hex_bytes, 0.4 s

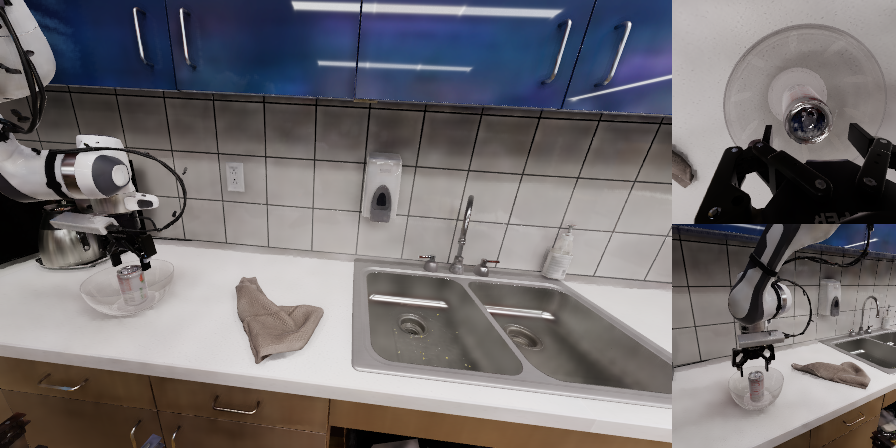R -548 355 593, 0 100 2, -99 0 15, 87. Camera 461, 2 31 95, 100 -6 0

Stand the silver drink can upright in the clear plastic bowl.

8077FC6F0800800800000
